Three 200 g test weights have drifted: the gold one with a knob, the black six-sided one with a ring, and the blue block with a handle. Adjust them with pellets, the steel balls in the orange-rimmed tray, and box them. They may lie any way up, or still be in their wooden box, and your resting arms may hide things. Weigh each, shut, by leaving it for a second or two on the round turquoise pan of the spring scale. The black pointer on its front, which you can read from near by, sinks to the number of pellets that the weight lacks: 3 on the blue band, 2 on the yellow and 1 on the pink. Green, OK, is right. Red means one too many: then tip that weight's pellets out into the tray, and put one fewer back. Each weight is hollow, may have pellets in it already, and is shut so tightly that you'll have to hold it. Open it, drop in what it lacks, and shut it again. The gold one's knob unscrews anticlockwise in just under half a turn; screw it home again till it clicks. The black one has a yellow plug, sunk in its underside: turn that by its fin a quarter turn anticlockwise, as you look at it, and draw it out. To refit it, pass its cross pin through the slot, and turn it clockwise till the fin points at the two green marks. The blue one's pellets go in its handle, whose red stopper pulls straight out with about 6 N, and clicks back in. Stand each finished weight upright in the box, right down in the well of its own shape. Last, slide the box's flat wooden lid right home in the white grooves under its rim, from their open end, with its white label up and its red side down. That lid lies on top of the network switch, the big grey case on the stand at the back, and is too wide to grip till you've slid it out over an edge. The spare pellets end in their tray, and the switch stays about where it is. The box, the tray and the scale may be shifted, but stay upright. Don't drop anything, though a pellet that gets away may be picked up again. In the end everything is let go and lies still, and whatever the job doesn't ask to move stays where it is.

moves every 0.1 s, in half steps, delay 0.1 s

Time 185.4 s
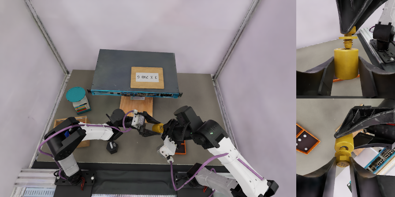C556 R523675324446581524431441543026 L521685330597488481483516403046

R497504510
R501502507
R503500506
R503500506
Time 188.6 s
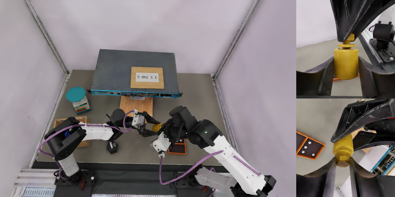C556 R521678326446580526443442559026 L521685330598489481483515403046

R498494499 L500494500
R498494499 L501494498
R498494499 L501494498
R499496497 L501494498
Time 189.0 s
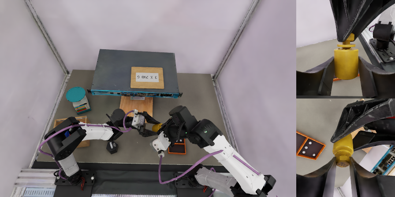C556 R521678326446580526444443560026 L521685330598489481483515403046

R499496497 L500494500
R499496497 L500494500
L501494498
L501494498
L500496500
hold
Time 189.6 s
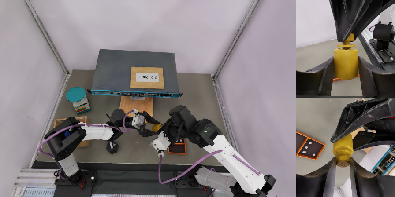C556 R521678326446580526444443560026 L521685330598488481483516403046

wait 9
R500500500483522506490
R499498502467544514490
R498498503453566522490
R498500503444578526490
R498502503441584529490
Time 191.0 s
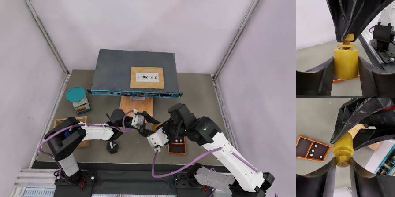C556 R521677327447581526458448575026 L521684330597488481483517403046

R498502503438588530490
R498502503438588530490
R498504503438590530490
R498506503436590529490
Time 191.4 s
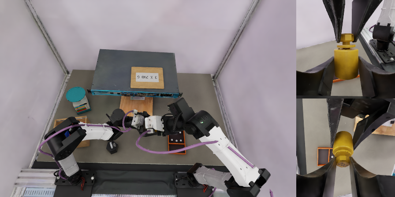C556 R521677328447581524496469595026 L521685330597488481483516403046

R499504502436590529490
R499504502435590530490
R500504500436590529490
R500504500436588529490
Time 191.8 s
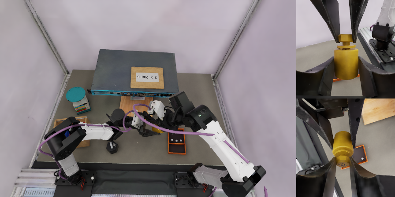C556 R521677329447581524537497593026 L521685330597488481483516403046

R500504500436588529490
R501506498436588529490
R501506498436588529490
R502506497436588529490
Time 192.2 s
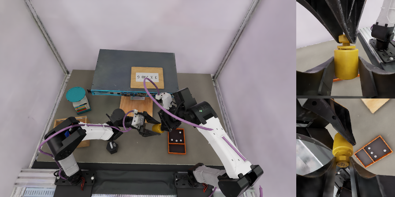C556 R522678330446581524569526568026 L521685330597488481483516403046

R500508496435588530490
R501512494433588529490
R499514493432588531490 L500506500
R499514493433588529490 L500506500
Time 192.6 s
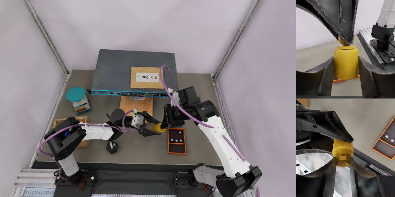C556 R523678331446580524584549526026 L521684330597487481483517403046

R498514492433588529490 L499504497
R499512490435588530490
R498512492434588532490
R499512490434588532490
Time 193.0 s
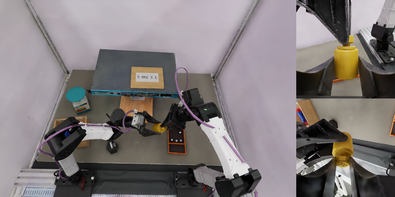C556 R524679331446581524578559477026 L521684330597488481483517403046

R497510489434588532490
R496508491450564525490
R495508493465542517490
R494506494479522513490
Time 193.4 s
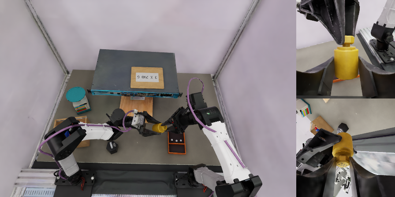C556 R524679330446580525556556439026 L521684330597488481483517403046

R494506494485514510490
R494506494491508509490
R494506494492506510490
R494506494493506508490
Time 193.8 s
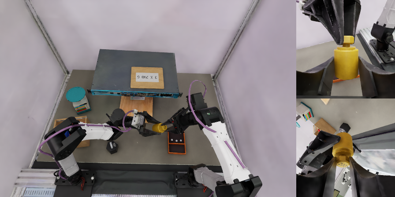C556 R524679330446581524551554433026 L521684330597488481483517403046

R494506494493504508490
R494506494493504508490
R494506494493504508490
R494506494493504508490 L500504500499500502516
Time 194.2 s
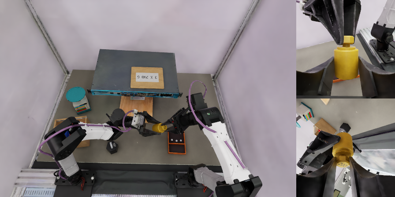C556 R524679330446581524550554432026 L521684330597488481483517403046

R494506494493502508490 L500502500499500502516
R495506497494502506490 L500502500499498502515
R498504499 L499506497
L499510497
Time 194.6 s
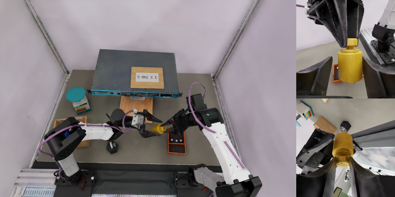C556 R523680329444580522548553430026 L521683330597487482484517403061

R503502504 L498512499
R503500504 L498514499
L483510502
L468506505
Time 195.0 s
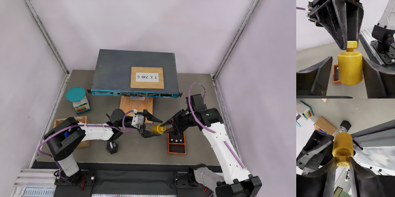C556 R523680329444580522548553430026 L521683330597487482484517403061

L446500507498500508500
L428498506498498512500
R474536493502488485490 L418500503494490524500
R449574485499474470490 L417502497491486536500
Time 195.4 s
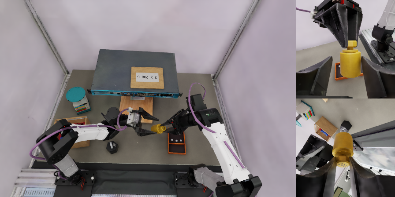C556 R523680329444580522548554430026 L515678331598487484487519403061

R427608480498466458490 L413514484485482556500
R424624488499470449490 L410530477479480571500
R431630505506474444490 L409548475471474585500
R433624518513472443490 L405556473468470594500
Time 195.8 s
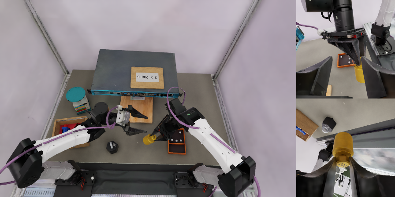C556 R511695322454589506570540441026 L503669328600501492492519402061

R431616533514466442490 L396562465466468602500
R434606546516460442490 L384564454465468609500
R441574570521460450490 L386560446467474605500
R452552583523458458490 L387558444470478600500
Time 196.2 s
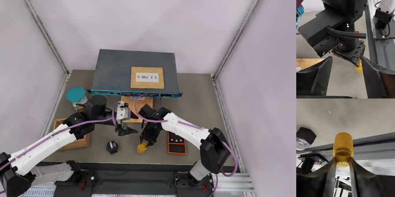C556 R499715322480598496589516457026 L493668327594534506503510400061

R480540569517470466490 L402560455474484584500
R501538548510480469490 L421566465475488571500
R520532522504488472490 L446564477478492552500
R523526513502492476490 L468548484483496534500
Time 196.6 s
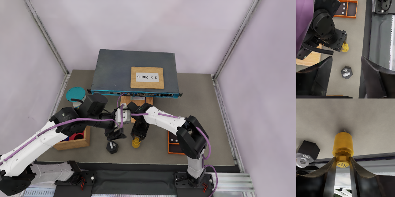C556 R491723330491600499595509470026 L480670321576564510510504401061

R519510511503494481490 L484530491489500519500
R517500511504494484490 L496518495492502510500
R520500509504494484490 L504512497494504506500
R520500509504496484490 L507510499495504504500
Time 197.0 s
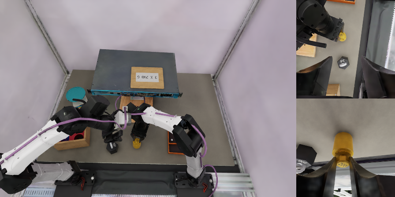C556 R491726330494600497596505471026 L476674319569572509512501401061

R520500509506496485490 L507508499
R520500509506496485490 L506504497
R520500509506496485490 L505500496
R517500507505496487490 L505496496
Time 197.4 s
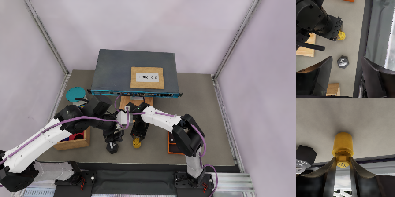C556 R491725331495600498596504472026 L477675320567573507511500401061

R512500502503498490490 L504498497
R507500499
R504498497
hold
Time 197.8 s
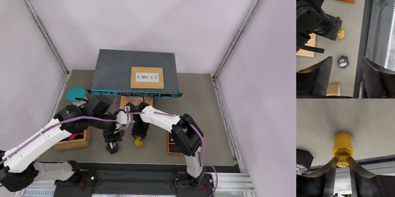C556 R493726332501600500596500474026 L477675320568573507511500401061

hold
R501498498499500502521
R501498498499500502521
R501500498499500502520
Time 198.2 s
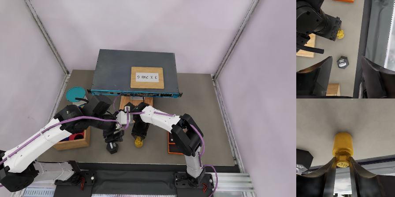C556 R493726332501600500596499474035 L477675319568573507510500401061

hold
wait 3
R500484504
R501468510
R514456512498506508500
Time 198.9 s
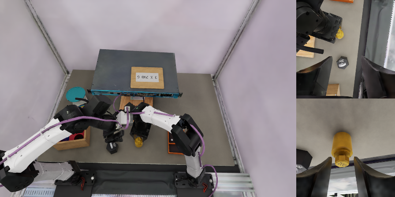C556 R494725332501600500597499474046 L477675319568573506510499400061

R523444517497510517500
R541456513494518524500
R551468508491522529500
R555490496488522530500
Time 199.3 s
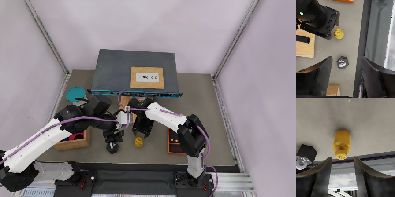C556 R497719334494600500595505469046 L477675319568573506510499400061

R545502497489520533500
R537504500491520536500 L514538512495490513500
R533500502494520540500 L529576525490480526500
R531498497497522542500 L541612537486470538500
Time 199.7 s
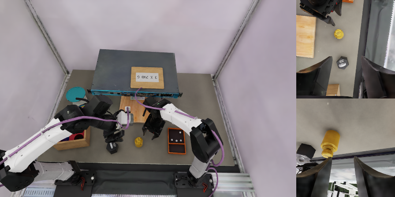C556 R508719333482598495589514457046 L478676319567574506510499400061

R532496492499522543500 L540632547485460544500
R531496485504524543500 L535632552488454546500
R530494482505526544500 L534622553492452544500
R532496472506530542500 L535618549496452541500
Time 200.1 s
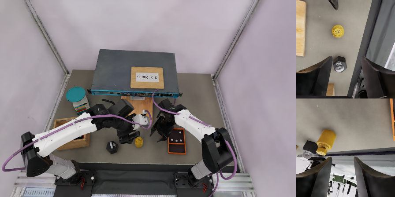C556 R516719331466594498579527445046 L486696324548588504522493403061

R530494466507532541500 L536610547499452538500
R525490450510538528500 L535586544504454534486
R522486439510542515500 L539566542509456530486
R522460435517542494500 L527530533511466517489
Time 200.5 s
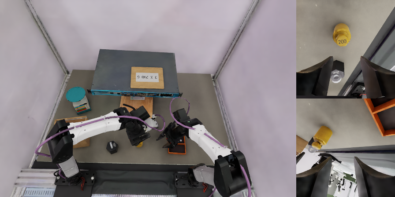C556 R523718323454588509564541435046 L490716328526596505539494408053

R529442436522540473500 L513506526511476509500
R539430442525516471500 L499486518510484503500
R553422454529498473500 L497480517511488501500
R548406483527480467500 L498480515509490500500
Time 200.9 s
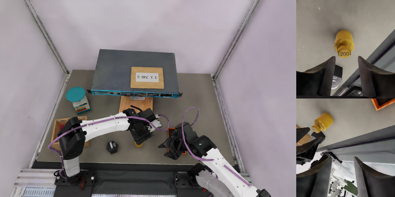C556 R525707311457586528561550439046 L493721329520598508547498412047

R534396492525460459500 L498480515509490500500
R514390508522440455500 L499482511506492501500
R504394523522432455500 L498486508504494500500
R501414539519434462500 L495490502
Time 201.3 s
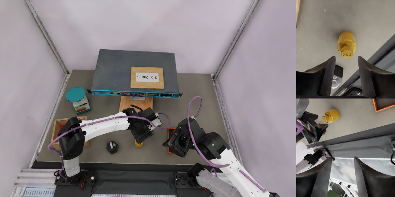C556 R528688310463587534577549459046 L494719331520597512550500413047

R496426548516434468500 L490496497
R494446544510446474500 L491496495
R491456536506456476500 L494496494
R494476519503470483500 L496496495
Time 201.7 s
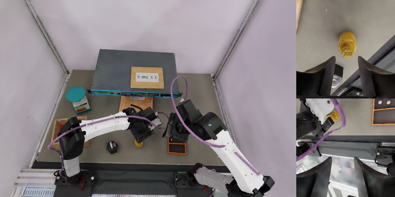C556 R527676318469590531592537486046 L493719331519597512551501414047

R498486508502482492500 L497496496
R501494503502490497500
R498496503
R494494506 L498506499
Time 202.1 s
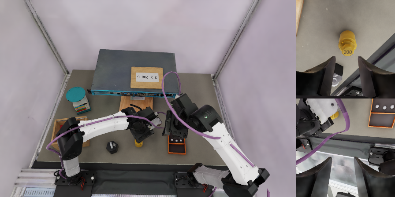C556 R527675319471592528595531495046 L493718331520597513551501414047

R493494508 L498506499
R491494509 L498506499
R492496507 L498506499
R493498505 L498506499
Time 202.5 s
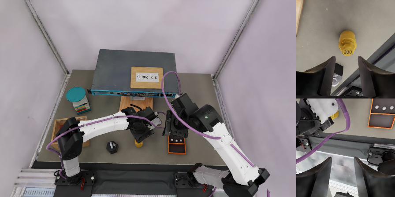C556 R527674319471591528595531496046 L493718331520597513551501414047

R494498506 L498506499
R495498504 L498506499
R495498504 L498506499
R498498503 L498506499
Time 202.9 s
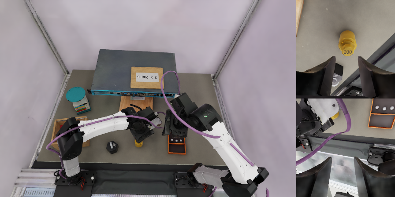C556 R527674319471592528595531496046 L493718331520597513551501414047

L498504499
hold
hold
hold
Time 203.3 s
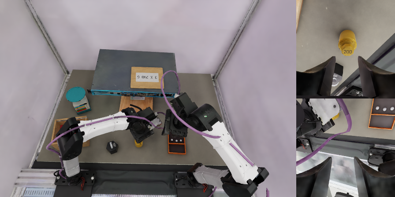C556 R527674320471591528595532496046 L493718331520597512551501414047

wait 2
L506512501502504501500
L511520501502506501500
L512526502502508501500
L514524503500508500500
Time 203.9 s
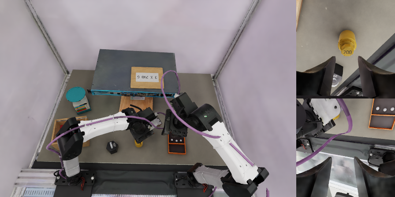C556 R527674320471591528595532496046 L493719331520597513550501414047

L510528503499508502500
L508532502499506502500
L503536502498506503500
L504538500
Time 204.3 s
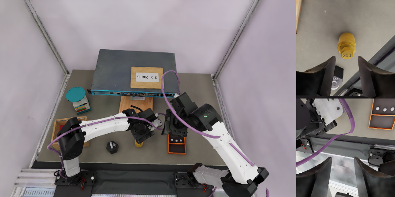C556 R527674320471591528595532496046 L494720331521597513549501413047

L505534503
L506528501
L506520501
L506516501
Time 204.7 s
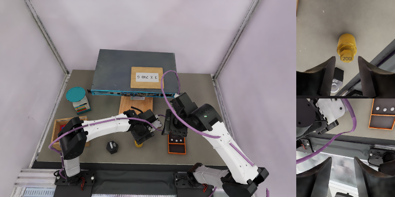C556 R527674320471591528595532496046 L494723331520597513548501412047

L506516501
L504516500
L504514500
L503508499
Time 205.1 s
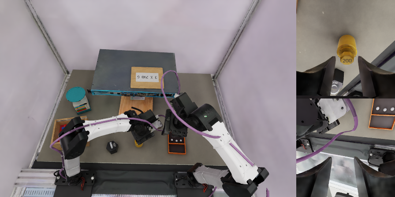C556 R527674320471591528595532496046 L494724331519597512548502412047

hold
hold
hold
L503498499501500498460
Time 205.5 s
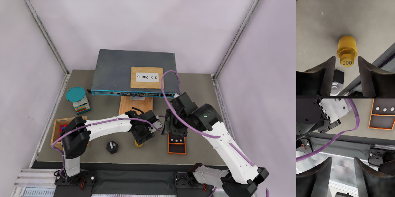C556 R527674320471591528595532496046 L494725331519597512547502412047

L503498499501500498460
L501498498501500498464
L500498500500498500474
L500498500500498500474
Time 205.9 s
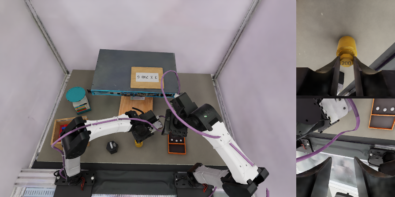C556 R527674320471591528595532496046 L494725331519597512547502412027

L500498500500498500474
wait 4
L496468503501498498490
L493436505502494497490
L465402522515480485490
L439370539527464472490
L414346555543450460490
